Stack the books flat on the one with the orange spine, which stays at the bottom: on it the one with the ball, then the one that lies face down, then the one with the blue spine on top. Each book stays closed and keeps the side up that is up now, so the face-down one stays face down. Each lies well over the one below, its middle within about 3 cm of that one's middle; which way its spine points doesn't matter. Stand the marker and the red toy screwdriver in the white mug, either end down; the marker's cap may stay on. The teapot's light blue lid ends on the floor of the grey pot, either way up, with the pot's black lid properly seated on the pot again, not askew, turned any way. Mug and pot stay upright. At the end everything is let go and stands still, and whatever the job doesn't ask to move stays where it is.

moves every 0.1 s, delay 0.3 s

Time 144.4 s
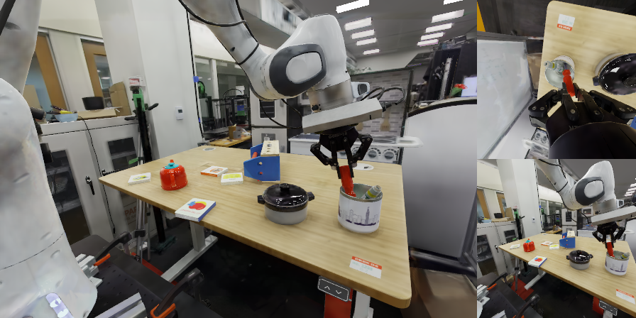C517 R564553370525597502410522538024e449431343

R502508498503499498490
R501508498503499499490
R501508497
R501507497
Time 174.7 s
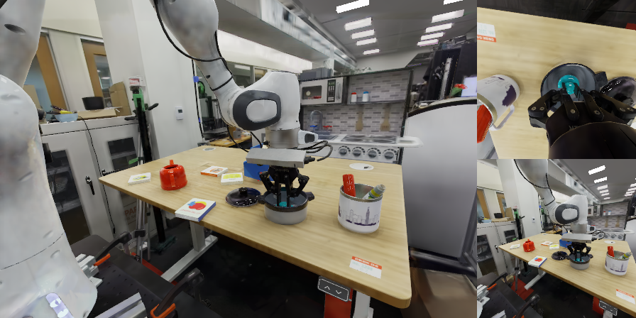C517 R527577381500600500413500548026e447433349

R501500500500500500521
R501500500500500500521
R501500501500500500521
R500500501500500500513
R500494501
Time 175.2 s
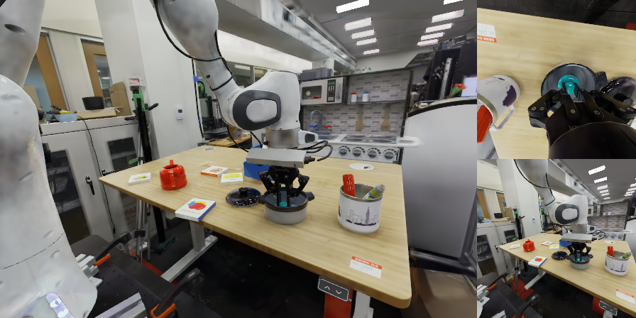C517 R527577381500600500413500549033e447433349

R500489501
R500475501
R500462500
R497454502
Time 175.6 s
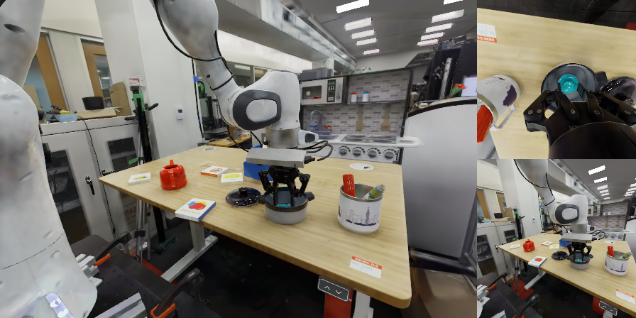C517 R527576381500600500413500549046e446432348

R494450504
R484460513
R475471521
R460484533
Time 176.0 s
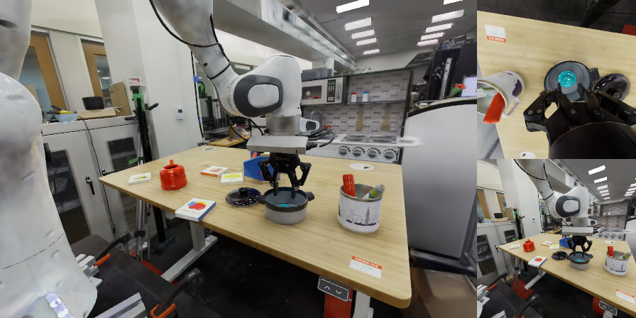C517 R527565382500600501412499547046e442428343

R450492543
R446495548
R446495549
R456496541
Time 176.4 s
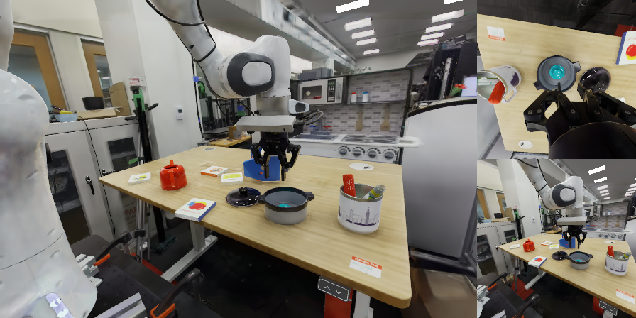C517 R518558390499600502412498548046e436424338

R464499533
R477504521
R485508514
R494510507
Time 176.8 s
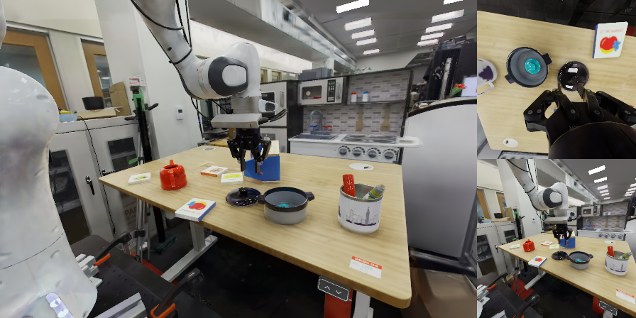C517 R502557405498600501412498547046e432423338

R499512504499502498500
R503511503499502498500
R504511504499502498500
R505510505499502498500
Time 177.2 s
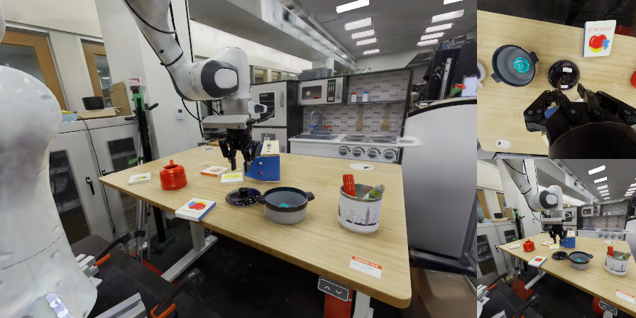C517 R497558408498600501412498547046e431423339

R505509505499502498500
R506509505499502498500
R506509505499502498500
R506509505499502498500
R505508505499502498500
R505507503
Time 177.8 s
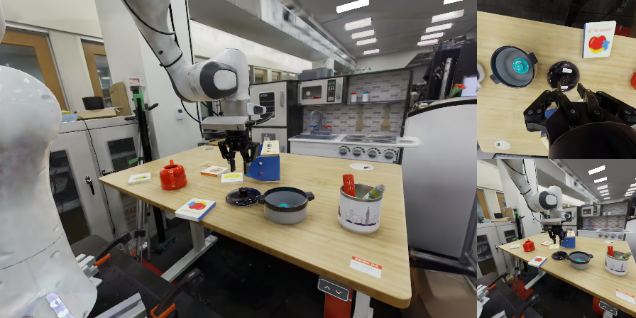C517 R497559408498600501412498547046e431423339

R505504502
R505500501
R505498501
R503497501
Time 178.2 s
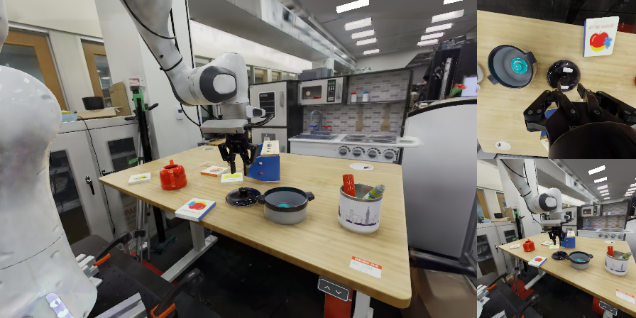C517 R497561409499600500413499549046e432424341

R501497500
R499498499
R498499498
R498499498
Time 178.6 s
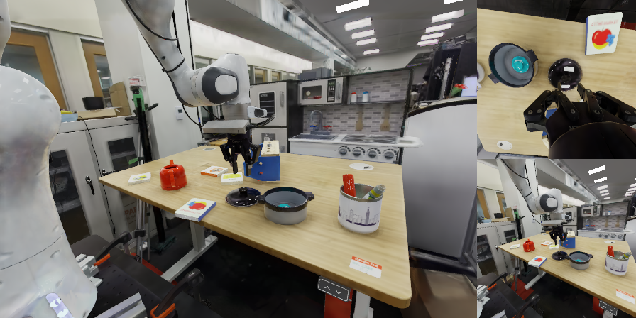C517 R498561409500600500413500549046e432424342

R498499498
R498499498
R499499499
hold
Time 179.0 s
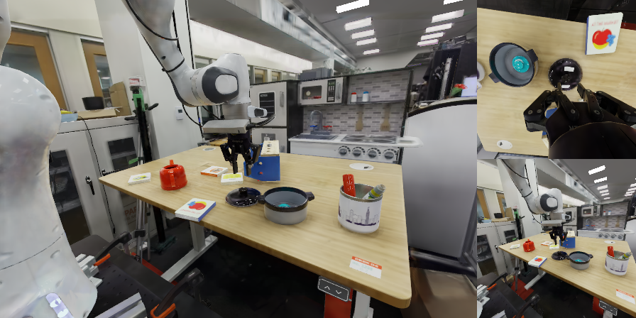C517 R498561409500600500413500549046e432424342

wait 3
R499505500500500500506
R499511500500500500506
R498524501500500500506
R498537501
R499542501
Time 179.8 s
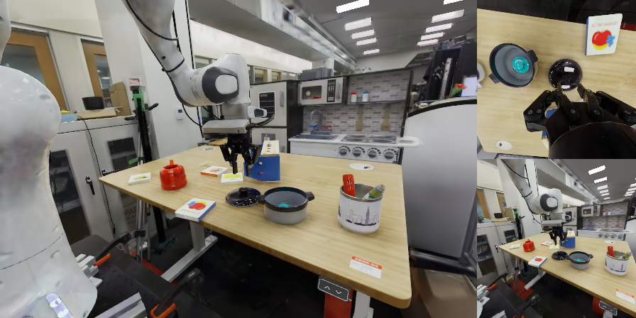C517 R498561409500600500413500549052e432425343

R500543502
R501535502
R502527502
R503517503
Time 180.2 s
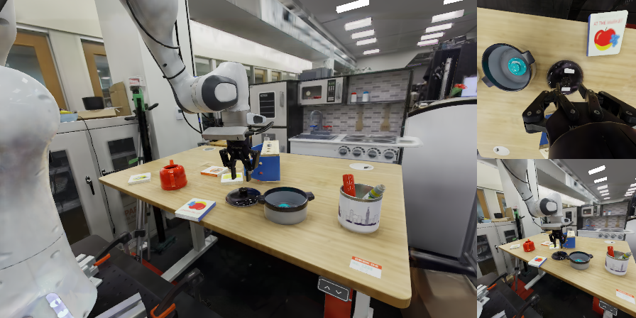C517 R497569409500600498413501549052e434427347

R503511504503499500500
R503507504503499500500
R503506504503499500500
R503506504
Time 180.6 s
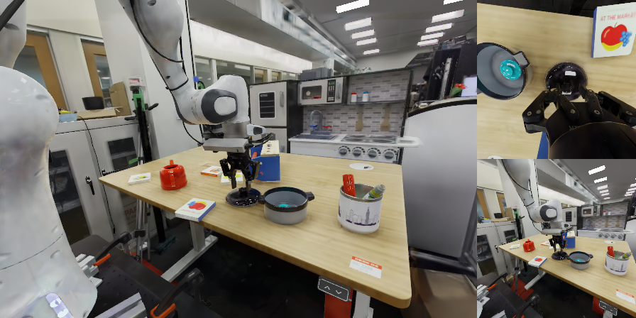C517 R497575408500600497413501549052e435429351

R503506504
R503506504
R502506502
R502505501
